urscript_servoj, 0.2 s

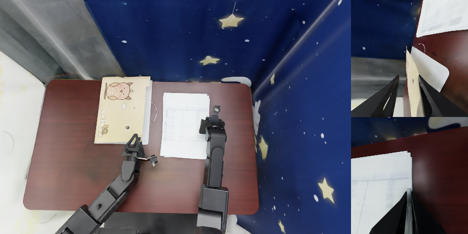R joints -14 8 -4 -85 -15 1 59, 506 -263 19, 65 8 -76, -4 -99 -14, 9. L joints -2 -11 -40 97 -69 1 -35, 400 49 62, 99 -9 -13, -15 -18 -97, 41. Camera 211 -120 1078, 27 1 -96, 3 -100 0
servoj([-0.2360, 0.1451, -0.0650, -1.4868, -0.2691, 0.0119, 1.0377]) # right
rq_move(233) # right
servoj([-0.0281, -0.1945, -0.6922, 1.7014, -1.2001, 0.0207, -0.6154]) # left
rq_move(150) # left

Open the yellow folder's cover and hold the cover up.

rq_move(243) # right
servoj([-0.0542, -0.1974, -0.6812, 1.6935, -1.1826, 0.0928, -0.5943]) # left
rq_move(165) # left
